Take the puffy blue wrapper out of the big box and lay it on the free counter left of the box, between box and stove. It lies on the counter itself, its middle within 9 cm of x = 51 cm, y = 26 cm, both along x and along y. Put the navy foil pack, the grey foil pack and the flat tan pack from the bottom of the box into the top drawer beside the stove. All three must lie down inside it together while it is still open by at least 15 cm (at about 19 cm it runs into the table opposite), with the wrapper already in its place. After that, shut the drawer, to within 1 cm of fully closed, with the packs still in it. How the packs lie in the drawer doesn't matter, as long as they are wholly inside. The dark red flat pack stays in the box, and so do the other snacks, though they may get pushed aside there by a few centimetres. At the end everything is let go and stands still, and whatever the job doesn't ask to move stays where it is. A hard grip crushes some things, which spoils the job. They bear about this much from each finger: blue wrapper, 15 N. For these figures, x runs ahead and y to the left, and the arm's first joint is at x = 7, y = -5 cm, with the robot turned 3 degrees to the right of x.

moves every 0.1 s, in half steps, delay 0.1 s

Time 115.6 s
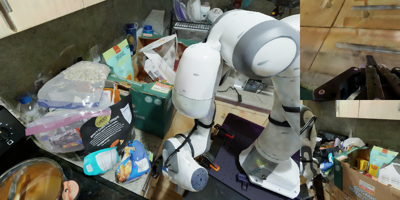C543 R501695349464577553444528422001e548534339

R595434476487498468531
R583440481490496475522
R572450485491496477540
R565456487491498479540
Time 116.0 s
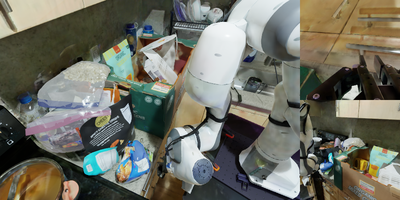C543 R508687346472582550447530421020e556525339

R561460488491498479540
R559460488490498481540
R550470490492498484539
R543482492491498485529
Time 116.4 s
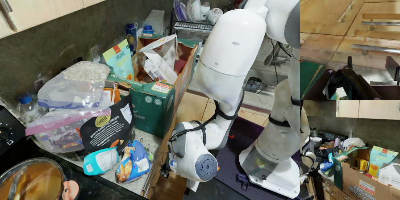C543 R512681344476584549449532420057e563520338

R539492493493498488520
R534500494493498488511
R532502494492498490500
R531504493492498490500
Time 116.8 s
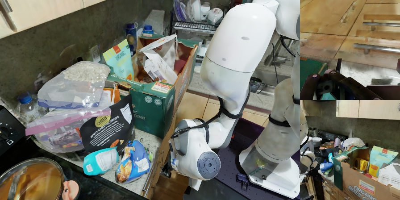C543 R514679344477584549449532420087e566518337

R526500496494498490500
R517498498496498493500
R509498498
hold
